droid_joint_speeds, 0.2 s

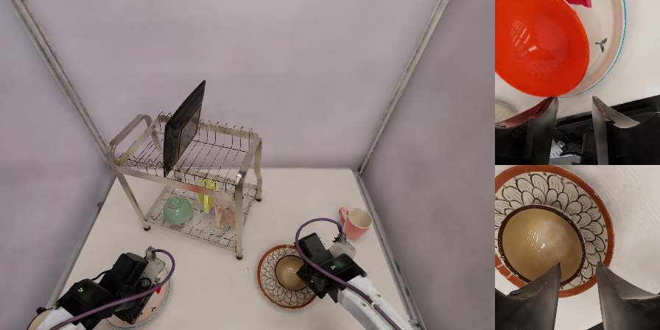R joints 25 65 48 -56 20 68, 211 -237 113, 41 -20 -89, -69 -71 -16, 33. L joints -28 51 39 -59 -10 2, 144 269 98, 35 2 -94, -43 -88 -18, 32. Camera -51 -56 877, 69 1 -72, 1 -100 0

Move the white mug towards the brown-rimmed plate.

[0.00, 0.00, 0.00, 0.00, 0.00, 0.00, 0.62, 1.46, 0.06, 0.33, -0.36, 0.42, 0.53, 0.62]
